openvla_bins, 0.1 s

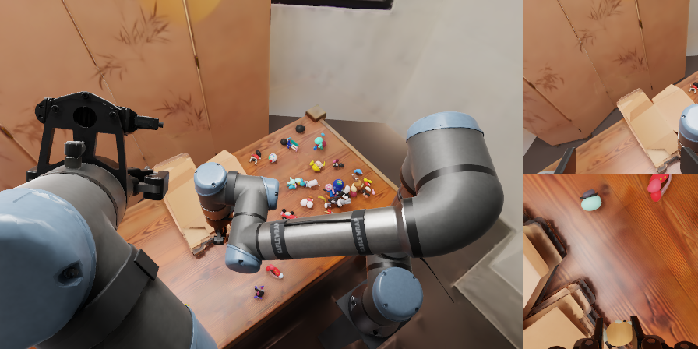R -117 180 951, -1 56 83, -2 83 -56, 26. L -213 -5 450, -27 -18 95, 96 7 29, 87. Camera 1033, 0 -56 -83

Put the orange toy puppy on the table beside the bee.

120 146 116 128 117 111 0 128 128 128 128 128 128 255
